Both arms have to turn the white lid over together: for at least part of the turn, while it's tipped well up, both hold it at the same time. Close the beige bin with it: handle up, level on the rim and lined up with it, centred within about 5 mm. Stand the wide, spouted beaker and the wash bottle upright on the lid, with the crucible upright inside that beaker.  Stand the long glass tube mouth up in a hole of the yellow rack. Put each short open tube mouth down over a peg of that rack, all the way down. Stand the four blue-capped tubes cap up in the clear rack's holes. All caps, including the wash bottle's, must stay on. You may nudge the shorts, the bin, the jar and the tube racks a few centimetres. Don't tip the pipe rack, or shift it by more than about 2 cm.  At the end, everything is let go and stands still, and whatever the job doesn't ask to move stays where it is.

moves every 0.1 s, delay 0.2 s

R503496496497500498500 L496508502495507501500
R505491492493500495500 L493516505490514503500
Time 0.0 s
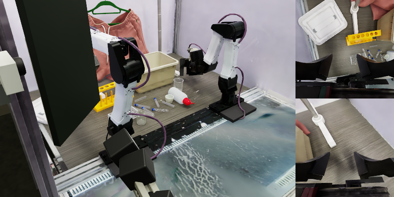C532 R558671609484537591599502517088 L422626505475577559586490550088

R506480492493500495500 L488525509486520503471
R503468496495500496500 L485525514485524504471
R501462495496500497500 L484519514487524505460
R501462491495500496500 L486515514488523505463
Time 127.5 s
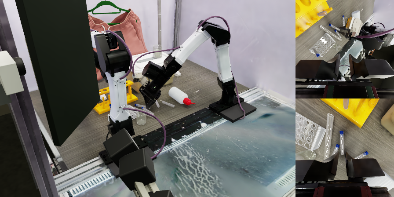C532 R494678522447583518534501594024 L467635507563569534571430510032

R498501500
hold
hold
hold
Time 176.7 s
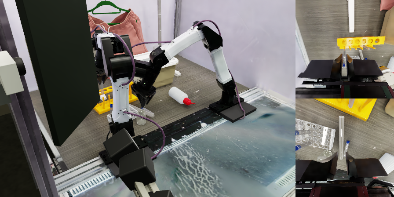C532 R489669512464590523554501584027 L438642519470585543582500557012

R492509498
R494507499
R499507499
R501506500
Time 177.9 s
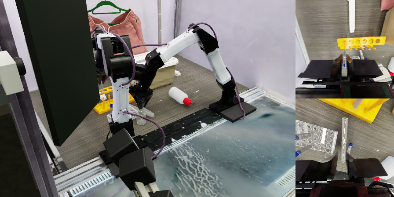C532 R487672511466592522554500584027 L438642519469585543582501557012

L503503499
L503505499
L503506500
L502505502
L501504503
L500503504503500501490
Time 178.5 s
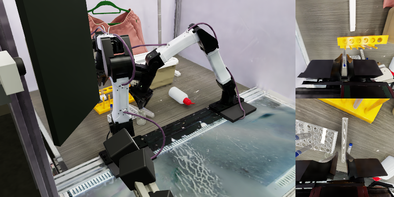C532 R487672511466592522553500585027 L438644517470586542582501557012

L500504504503500501490
L501504504503500501490
L501506504
L500512506503500501490
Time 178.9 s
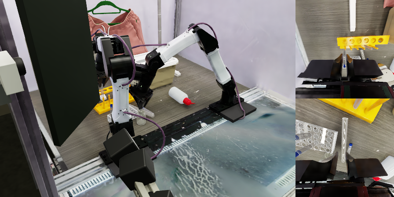C532 R487672511466592522553500585027 L438646518469585543582501557012

L498518508504500501490
L498523507503500501490
L499522507
L499518508
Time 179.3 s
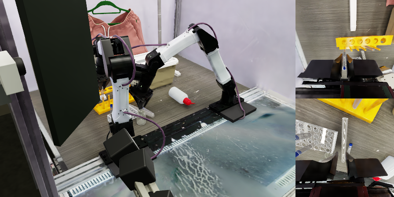C532 R487672511466592522553500585027 L438650517470585543582501557012

L499516507502500500490
L499514507
L500513506
L501514505499500500490
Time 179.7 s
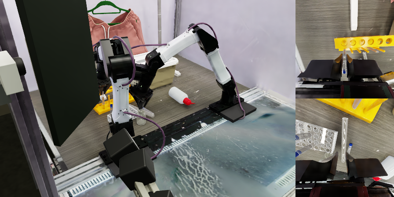C532 R487672511466592522553500585027 L439655517469584544582500557012

L501514504
L501514504
L500513502
L500510502
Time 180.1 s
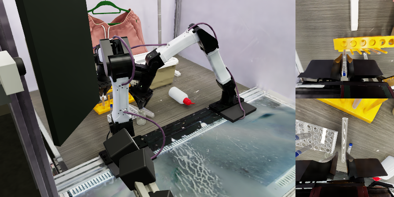C532 R487672511466592522553500585027 L438658518469584544582500557012

L500507503
L499505503
L500505503
L500505502
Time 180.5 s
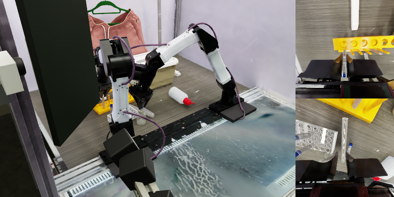C532 R487672511466592522553500585027 L438660518469584544582500557012

L500506502
L500505502
L500503501
hold
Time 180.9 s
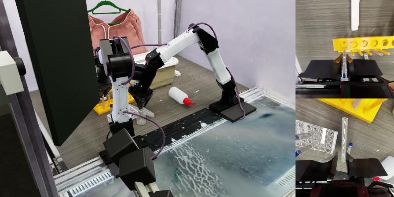C532 R487672511466592522553500585027 L438660518469585543582501557012

hold
hold
R494500508497504497500 L501500501500501499514
R489500516494508493500 L501500501500501499513
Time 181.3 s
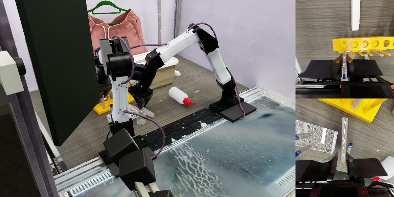C532 R487672511466592522553500585027 L438661518469585543582501558012

R490501515494507492500 L501500501500501499512
R499511509495505491500
R514520498497501489500 L502494497499500499500
R516520491497499490500 L504487493497500498500
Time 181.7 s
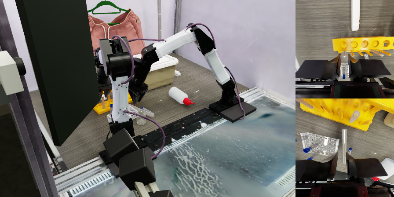C532 R480667517465591521559504581027 L438661518469585543582501558024

R512517490498499493500 L504480492497500498500
R510515490498499494500 L504472493
R508514491498500495500 L504467495500501498500
R507511493499500496500 L505465493500501497500
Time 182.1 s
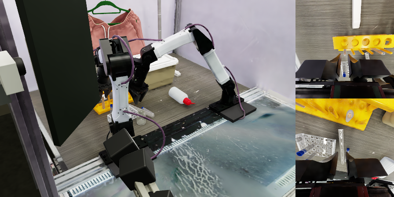C532 R482669518470593520560502580027 L439660516470586540582502558024

R504506496 L513467494500501489500
R502501500 L519470495499501481500
L521471496498501474514
L518472495496500470514
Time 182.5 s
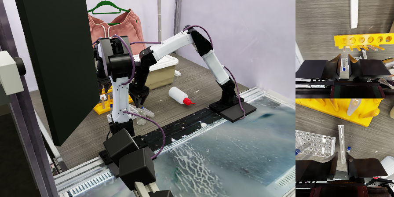C532 R483672515474595519560501580027 L441651517475588541583497556024

L517476494494499469510
L519477493493500468500
L522477492494500468500
L521475492495500469500
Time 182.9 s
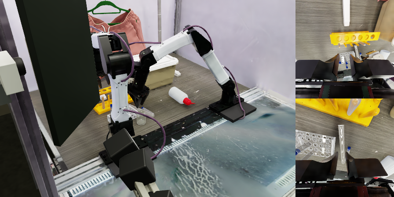C532 R483672515474595519560501580027 L442645518493592540580481557037

L519480492496500476500
L517480493496500478500
L515481494497500480500
L512480496497499480500
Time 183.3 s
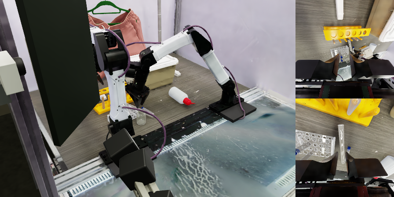C532 R483672515474595519560500580027 L445640519514592536573465559037

L509483495498499484500
L509484495498499486500
L508484496499500487500
L505483499500499487500
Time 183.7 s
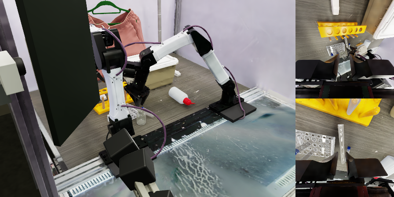C532 R484672515474595519560500580027 L446637519526590535567458561037

L503483500500499486500
L504486498500499488500
L506488496500500491500
L507489495500501493500
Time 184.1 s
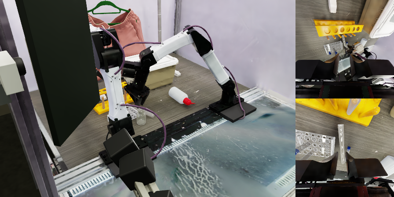C532 R484672515474595519560500580027 L446635520532588535562453562037

L507489495501501494500
L505489496501501495500
L505490496501501495500
L504492497501501496500
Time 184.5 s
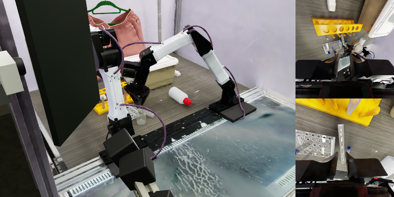C532 R484672515474595519560500580027 L446634520535587534560451563037

L502495497
L502498498
hold
hold
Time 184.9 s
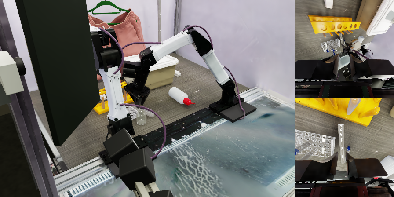C532 R484672515474595519560500580027 L447632519538586535559448562037

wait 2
R498504499
R495509499500500502500
R496514499
R496516500
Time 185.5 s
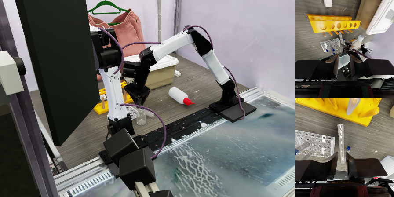C532 R484673516474595519560500580027 L447632519539585535559448562037

R495515500
R494512499
R493512499
R496514499499500500500
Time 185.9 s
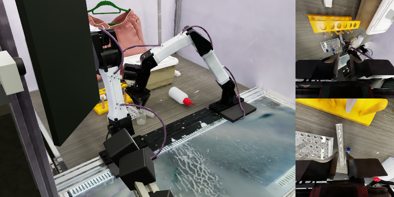C532 R484676516474595519560500580027 L447632519539585535559448562037

R498516500
R498515499
R499514498
R498513498
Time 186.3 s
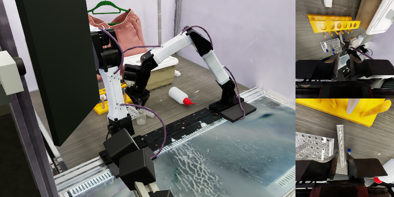C532 R484677516472594519560501580027 L447632519539585535559448562037

R498512498
R498512498
R499512498
R499512498
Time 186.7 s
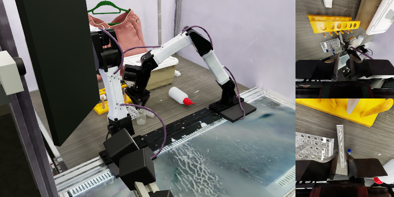C532 R484677516472594519560501580027 L447632519539585535559448562037

R500510498
R500505499
hold
hold
